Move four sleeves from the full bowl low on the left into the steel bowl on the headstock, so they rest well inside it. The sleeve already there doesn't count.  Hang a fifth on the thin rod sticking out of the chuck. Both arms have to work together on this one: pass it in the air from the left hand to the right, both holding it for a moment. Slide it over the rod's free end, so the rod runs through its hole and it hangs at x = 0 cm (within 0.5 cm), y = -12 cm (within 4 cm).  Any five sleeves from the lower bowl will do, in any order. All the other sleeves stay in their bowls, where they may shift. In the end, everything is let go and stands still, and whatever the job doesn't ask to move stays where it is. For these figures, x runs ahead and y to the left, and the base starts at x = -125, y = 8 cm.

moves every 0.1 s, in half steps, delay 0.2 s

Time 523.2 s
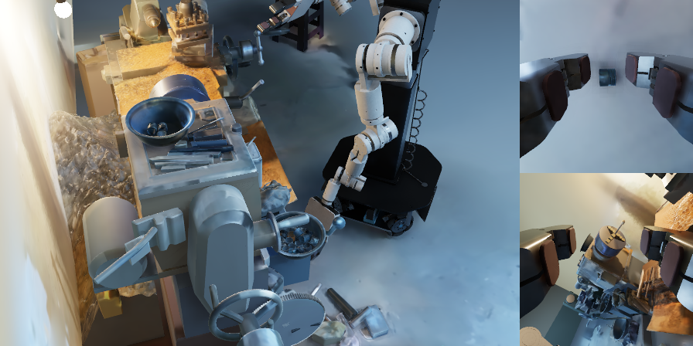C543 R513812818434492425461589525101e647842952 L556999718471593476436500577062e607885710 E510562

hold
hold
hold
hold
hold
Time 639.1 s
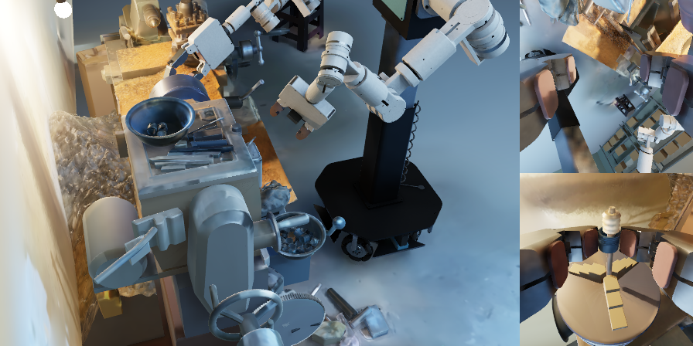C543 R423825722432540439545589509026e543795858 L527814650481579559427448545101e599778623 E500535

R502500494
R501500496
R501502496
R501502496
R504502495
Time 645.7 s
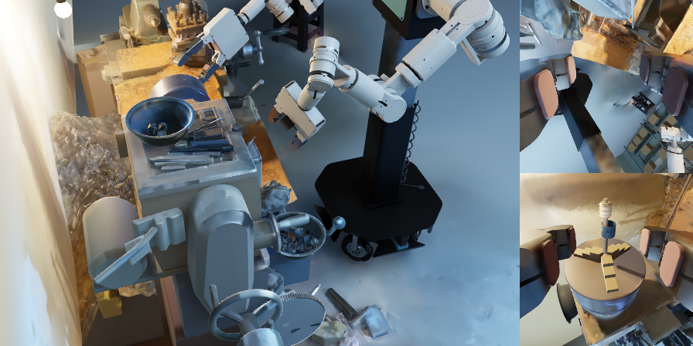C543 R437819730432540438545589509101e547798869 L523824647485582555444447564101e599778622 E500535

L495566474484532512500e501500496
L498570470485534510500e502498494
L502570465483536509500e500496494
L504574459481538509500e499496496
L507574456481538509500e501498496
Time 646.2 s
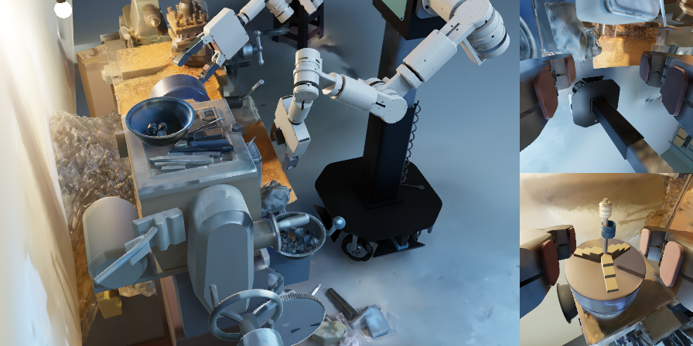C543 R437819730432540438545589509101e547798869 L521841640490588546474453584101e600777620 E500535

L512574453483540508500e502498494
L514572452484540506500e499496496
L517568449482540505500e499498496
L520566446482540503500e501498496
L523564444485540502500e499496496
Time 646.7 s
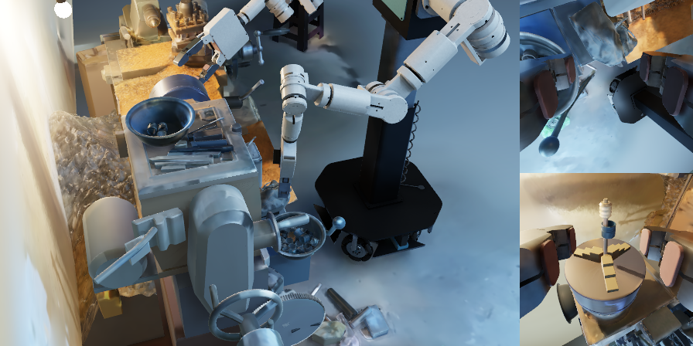C543 R437819730432540438545589509101e547798869 L523860628497594533512468594101e600777619 E500535

L522556446487538500500e499498498
L522548448487534500500e501498498
L522544452488530499500e503502497
L521538458490528499500e501500498
L520532462492524500500e502502499
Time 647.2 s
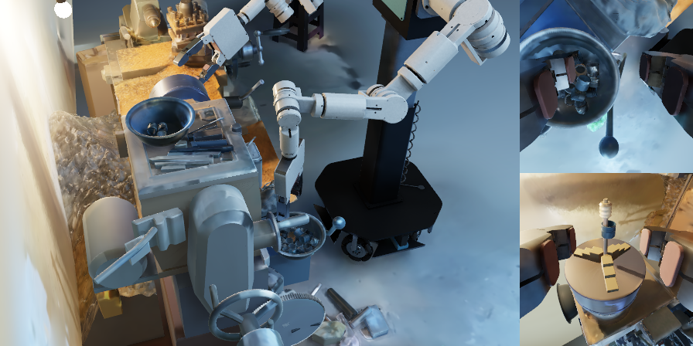C543 R437819730432540438545589509101e547798869 L529876614505598519546481587101e600776618 E500535

L515524469494518498500e501498498
L511516478496514499500e496494499
L506510487496508499500e498498499
L503504497e498498501
hold
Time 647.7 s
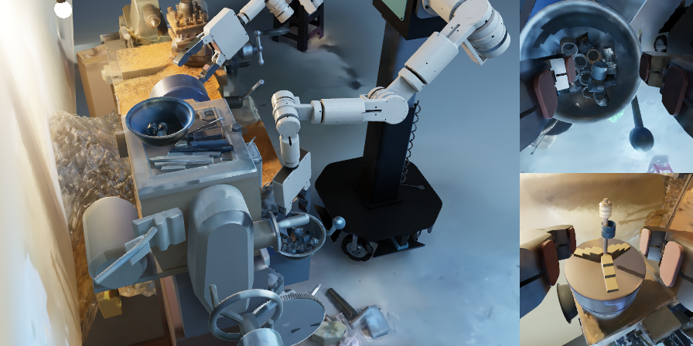C543 R437819730432540438545589509101e547798869 L533883605508599512561485578101e600777618 E500535

hold
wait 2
L504506495500510500460
L506510493500520500460
L508508494500518500486
L506508495500516500489
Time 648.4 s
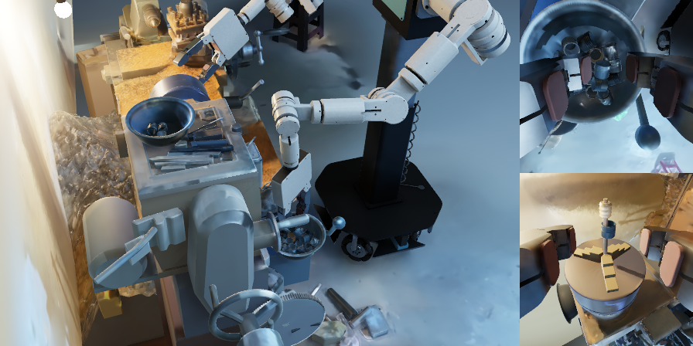C543 R437819730432540438545589509101e547798869 L533884604509599510567486573056e600777618 E500535

L506510493500516500508
L507508496500514500500
L506506495500512500500
L503508497500508500500
L501506498500506500500
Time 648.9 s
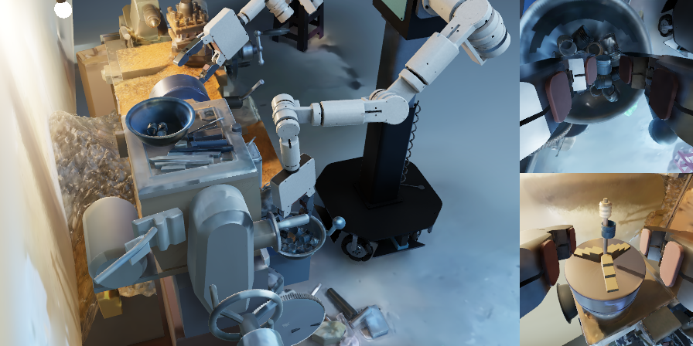C543 R437819730432540438545589509101e547798869 L535886603510599509577486563045e601777617 E500535

L502506499500506500500
L502506499500506500500
L502506499
L502504499500504500500
L502504499
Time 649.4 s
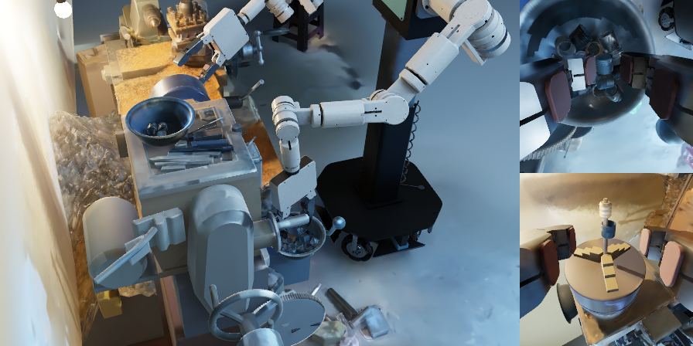C543 R437819730432540438545589509101e547798869 L535888602511599508580486559045e601777617 E500535

hold
L500504500
L500504500
L500504500
L500504500
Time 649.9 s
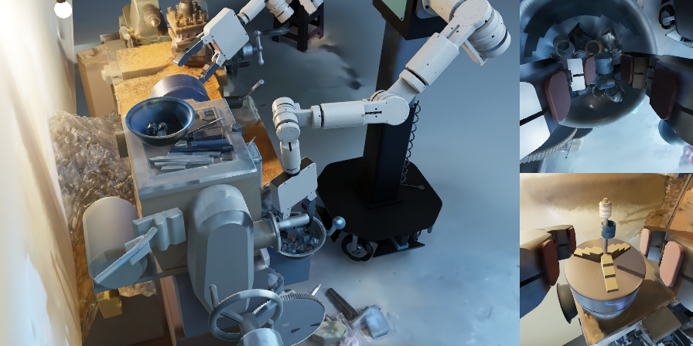C543 R437819730432540438545589509101e547798869 L536889602511599508580486558046e601778617 E500535

L500504500
L500504500500502500500
L502504501
L502504501
L500506500
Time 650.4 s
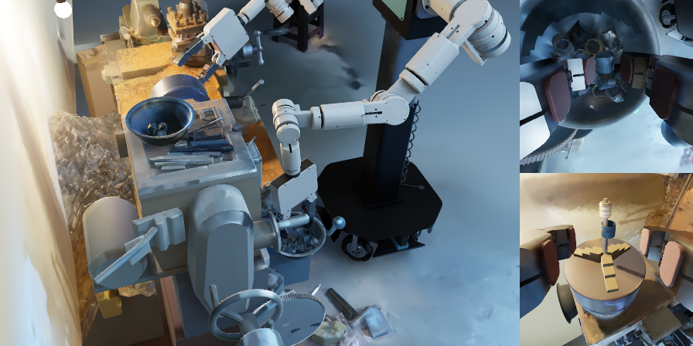C543 R437819730432540438545589509101e547798869 L536890601511599508581486558044e601778617 E500535

hold
hold
hold
hold
hold
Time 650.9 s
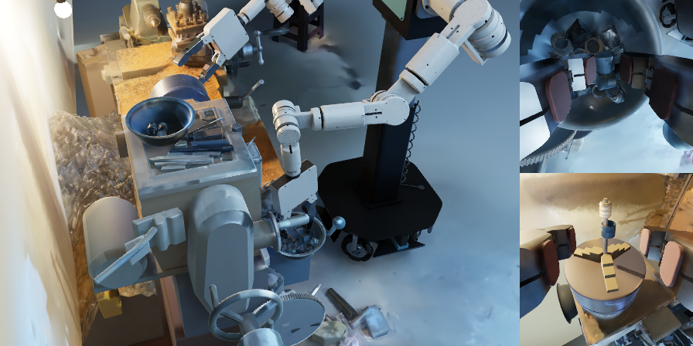C543 R437819730432540438545589509101e547798869 L536891601511599508581486557042e601778617 E500535

hold
hold
hold
hold
hold
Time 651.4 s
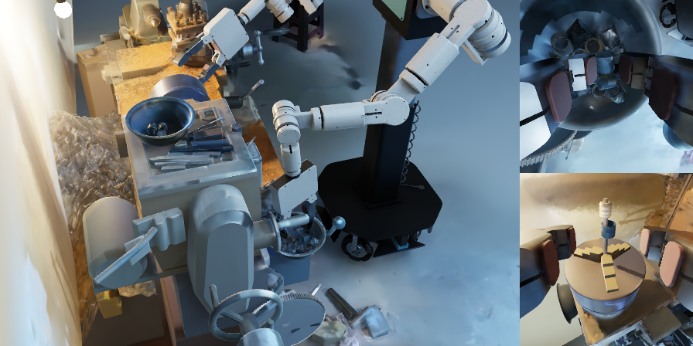C543 R437819730432540438545589509101e547798869 L536891601511599508581486557043e601778617 E500535

hold
hold
hold
hold
hold
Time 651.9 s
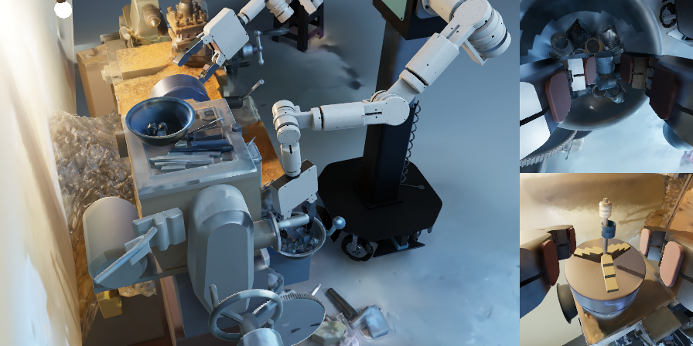C543 R437819730432540438545589509101e547798869 L536891601511599508581486557045e601778617 E500535

hold
hold
hold
hold
hold
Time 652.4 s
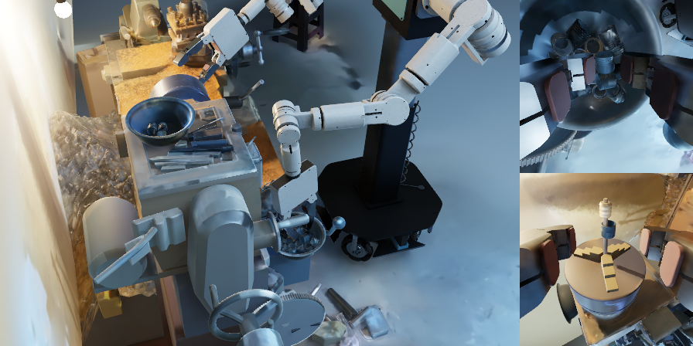C543 R437819730432540438545589509101e547798869 L536891601511599508581486557045e601778617 E500535

hold
hold
hold
hold
hold
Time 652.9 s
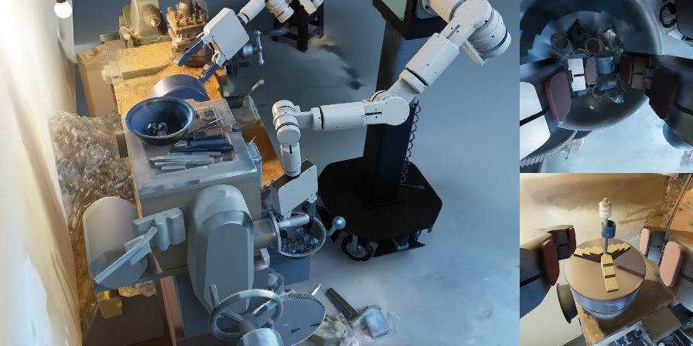C543 R437819730432540438545589509101e547798869 L536891601511599508581486557042e601778617 E500535

hold
hold
hold
hold
hold
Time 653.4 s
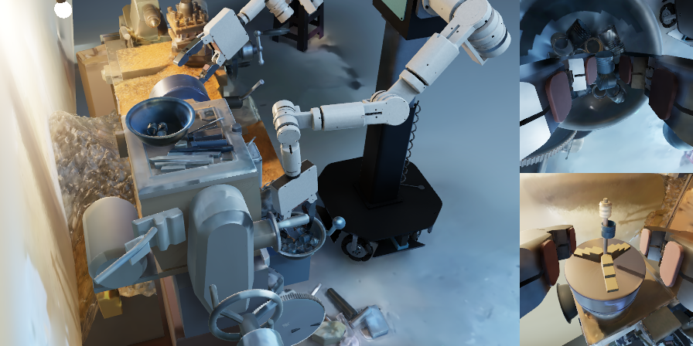C543 R437819730432540438545589509101e547798869 L536891601511599508581486557043e601778617 E500535

hold
hold
hold
hold
hold
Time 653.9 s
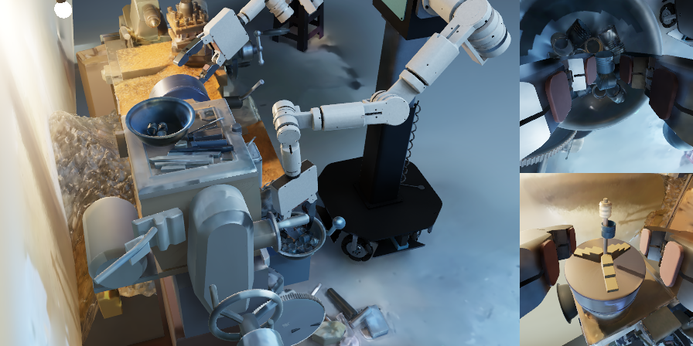C543 R437819730432540438545589509101e547798869 L536891601511599508581486557044e601778617 E500535

hold
hold
hold
hold
hold
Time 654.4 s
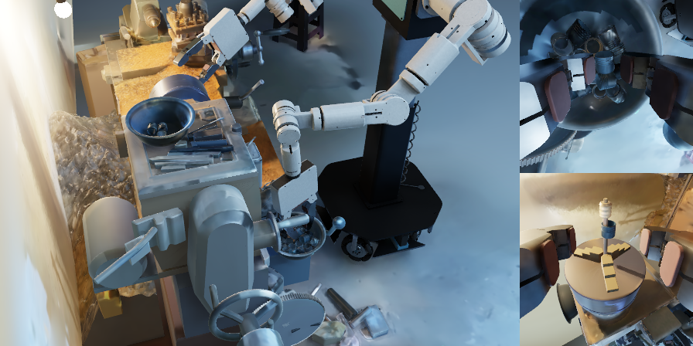C543 R437819730432540438545589509101e547798869 L536891601511599508581486557046e601778617 E500535

hold
hold
hold
hold
hold
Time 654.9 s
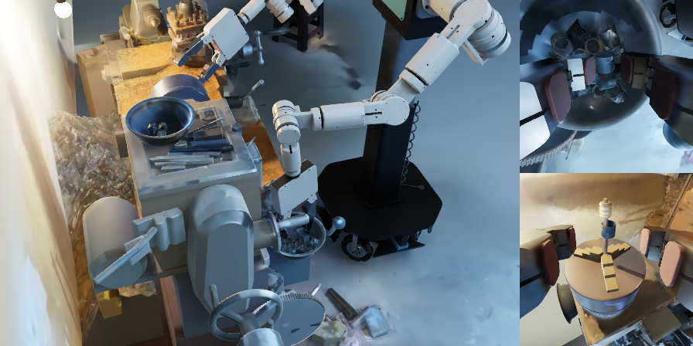C543 R437819730432540438545589509101e547798869 L536891601511599508581486557044e601778617 E500535

hold
hold
hold
hold
hold
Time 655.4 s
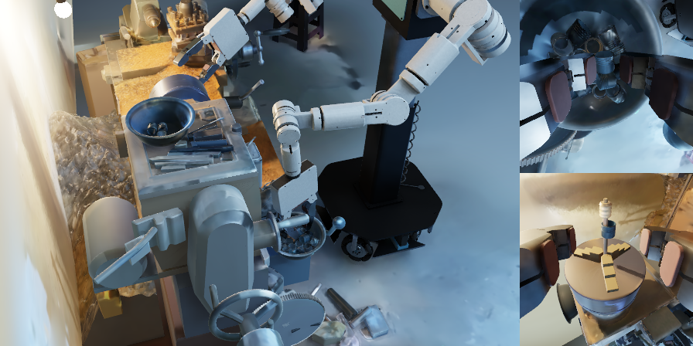C543 R437819730432540438545589509101e547798869 L536891601511599508581486557043e601778617 E500535

hold
hold
hold
hold
hold
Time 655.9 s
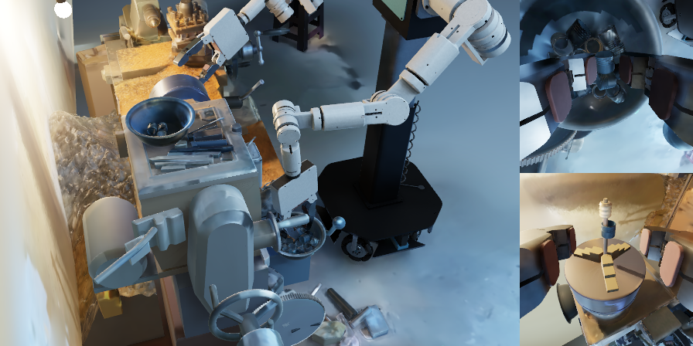C543 R437819730432540438545589509101e547798869 L536891601511599508581486557043e601778617 E500535

hold
hold
hold
hold
hold
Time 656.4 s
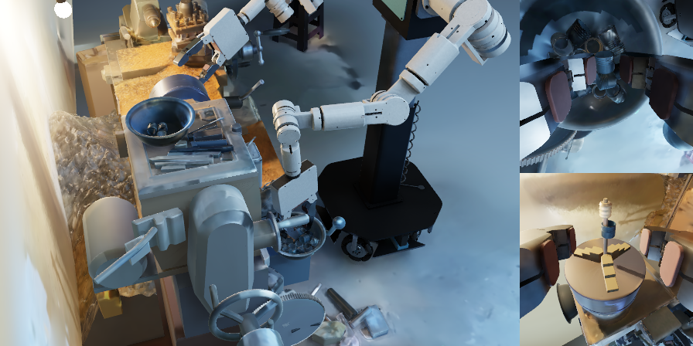C543 R437819730432540438545589509101e547798869 L536891601511599508581486557046e601778617 E500535

hold
hold
hold
hold
hold
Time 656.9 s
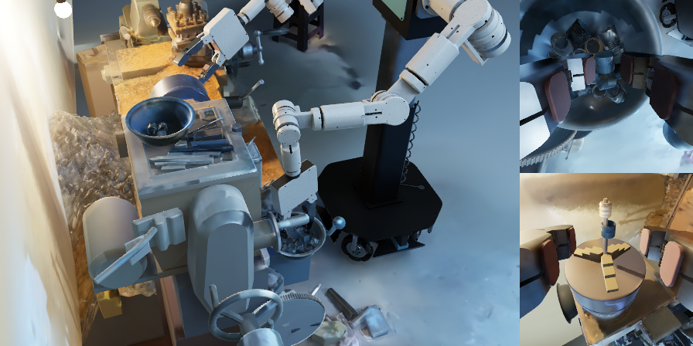C543 R437819730432540438545589509101e547798869 L536891601511599508581486557045e601778617 E500535

hold
hold
hold
hold
hold
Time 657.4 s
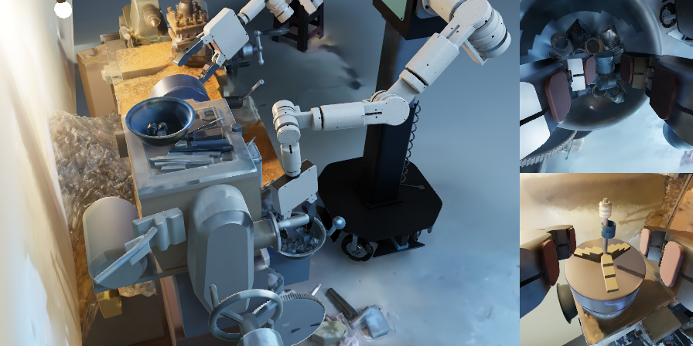C543 R437819730432540438545589509101e547798869 L536891601511599508581486557044e601778617 E500535

hold
hold
hold
hold
hold
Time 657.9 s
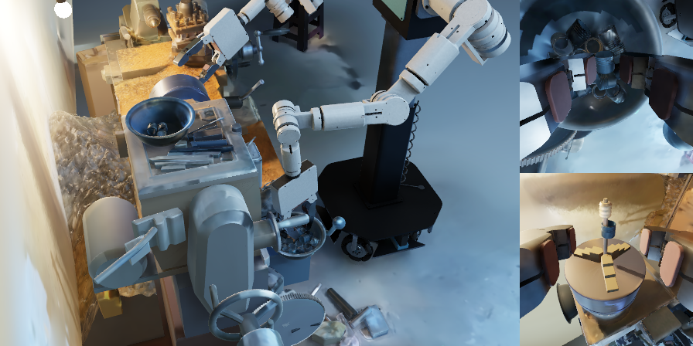C543 R437819730432540438545589509101e547798869 L536891601511599508581486557043e601778617 E500535

hold
hold
L498502501
L497504503
L497506503
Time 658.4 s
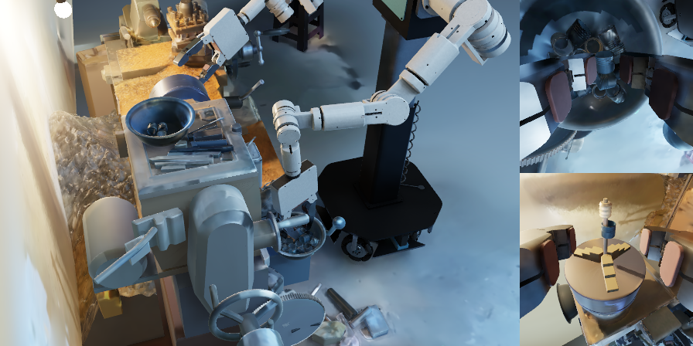C543 R437819730432540438545589509101e547798869 L536891601511599508581486557044e601778617 E500535

L498502501
L499502502
L498504501
L498506501
L499504502
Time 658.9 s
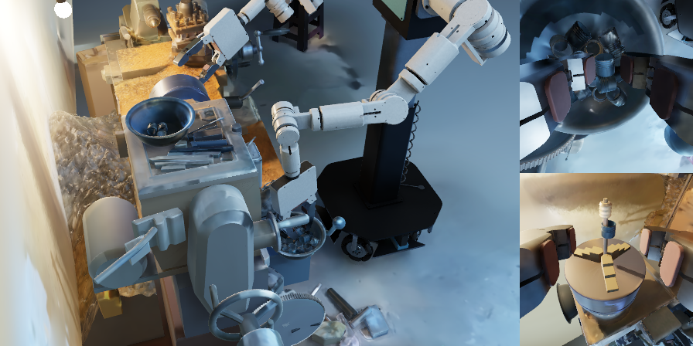C543 R437819730432540438545589509101e547798869 L536892602511599508581486557046e601778618 E500535

hold
L500502500
L500504500
L500504500
L500504500
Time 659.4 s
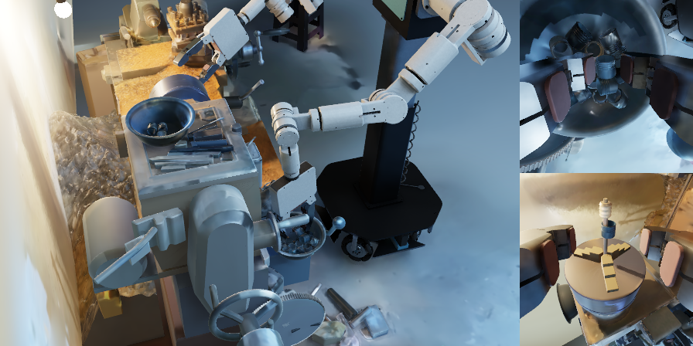C543 R437819730432540438545589509101e547798869 L536893602511599508581486558043e600777618 E500535

L500504500
L502504501
L499504502
L500504500
L500504500
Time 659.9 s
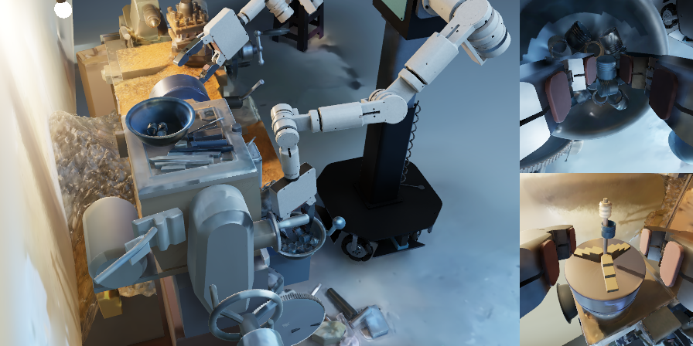C543 R437819730432540438545589509101e547798869 L536895602511599508581486558043e600777618 E500535

hold
hold
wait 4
L502502501500500500489
L502502501500500500489
L500502500500500500507
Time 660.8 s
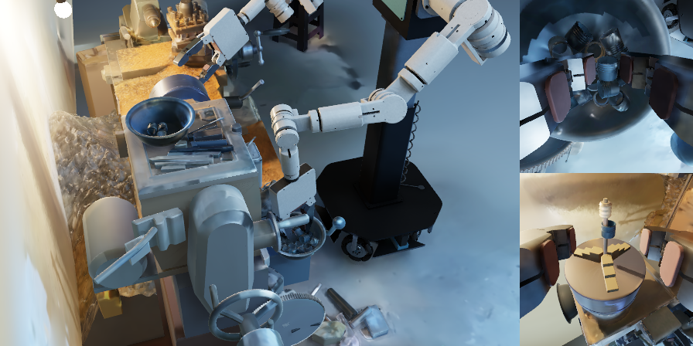C543 R437819730432540438545589509101e547798869 L536895602511599508581486557039e600777619 E500535

hold
L500500500500500500505
hold
L500492500500500500506
L502484501
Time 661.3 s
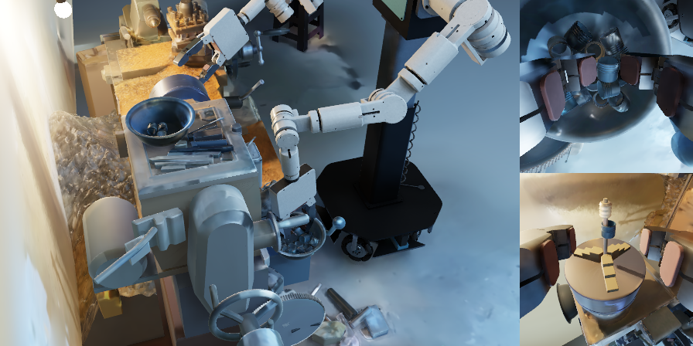C543 R437819730432540438545589509101e547798869 L535896602511599508581486557029e600777619 E500535

L502476501
L499472502500500500505
L500482500
L500480500
L500474500
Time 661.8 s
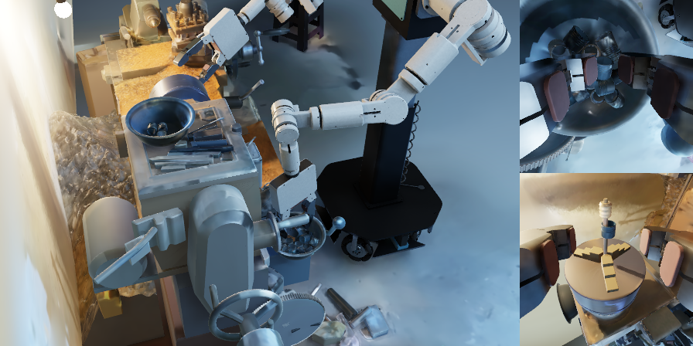C543 R437819730432540438545589509101e547798869 L536891604511599508581486557033e601778618 E500535

L501480498
L501480498500500500505
L502476501
L500480500
L498492499
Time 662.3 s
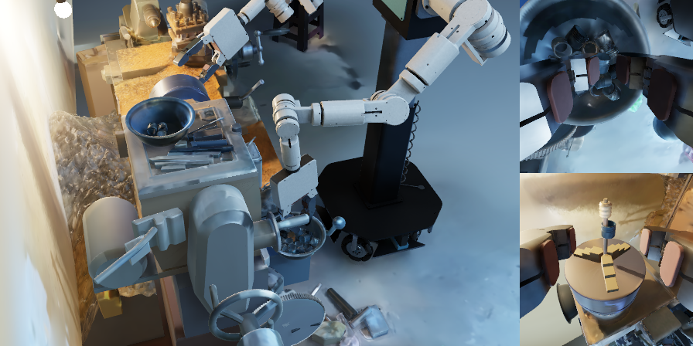C543 R437819730432540438545589509101e547798869 L536886603512599508581486557030e601778617 E500535

hold
hold
hold
L500500500500500500506
hold
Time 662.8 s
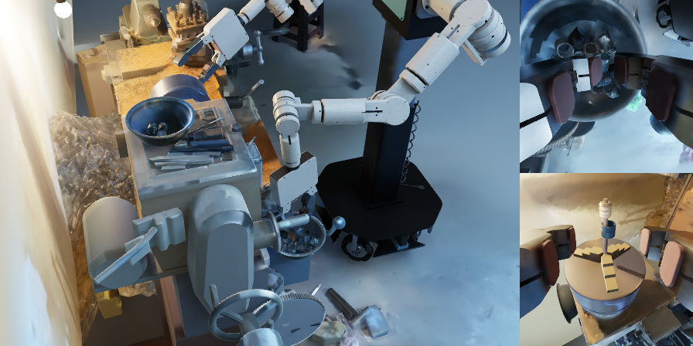C543 R437819730432540438545589509101e547798869 L536884603511599508581486557030e601777617 E500535

hold
hold
L500500500500500500506
hold
hold
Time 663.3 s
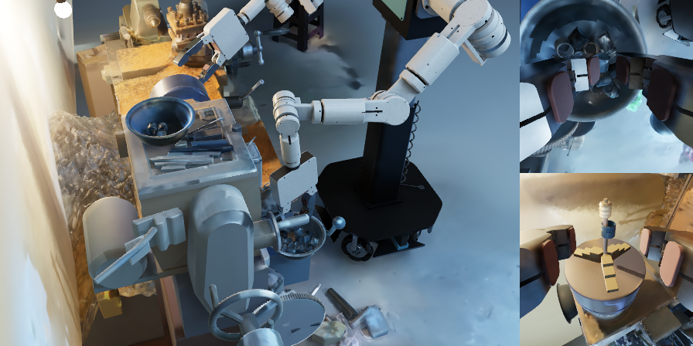C543 R437819730432540438545589509101e547798869 L536884603511599508581486557033e601777617 E500535

L500500500500500500505
hold
hold
hold
hold
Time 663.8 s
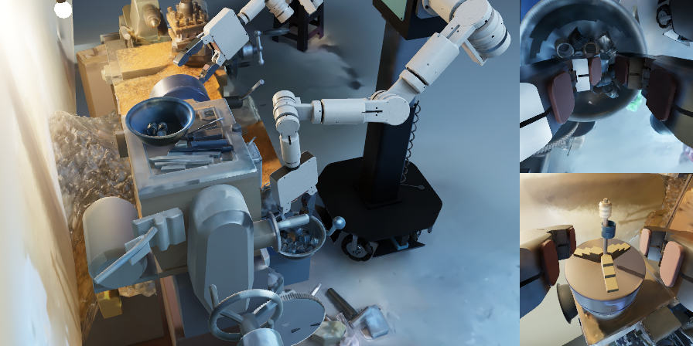C543 R437819730432540438545589509101e547798869 L536884603512599508581486557028e601777617 E500535

hold
hold
hold
hold
hold
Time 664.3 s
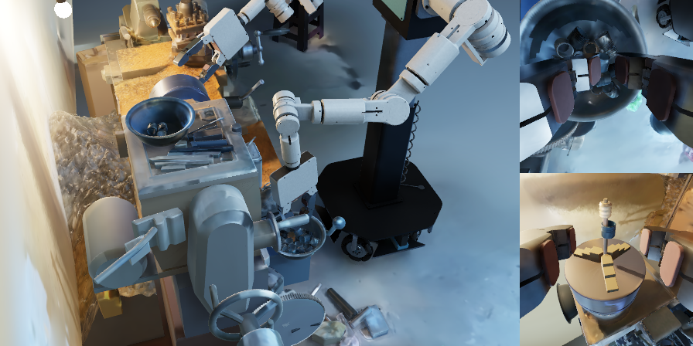C543 R437819730432540438545589509101e547798869 L536884603512599508581486557034e601777617 E500535

hold
L500498500500500500505
hold
hold
hold
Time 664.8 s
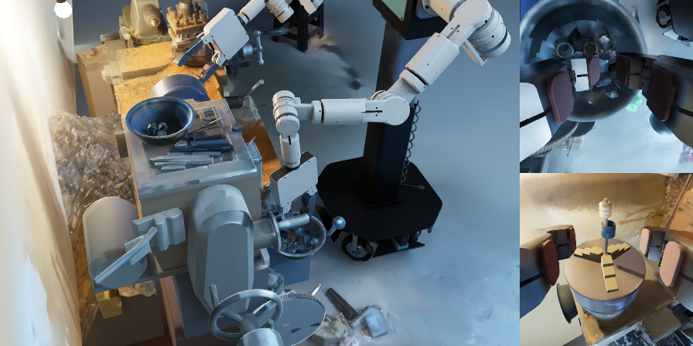C543 R437819730432540438545589509101e547798869 L536884603512599508581486557027e601777617 E500535

L500500500500500500505
hold
hold
L500498500500500500506
hold
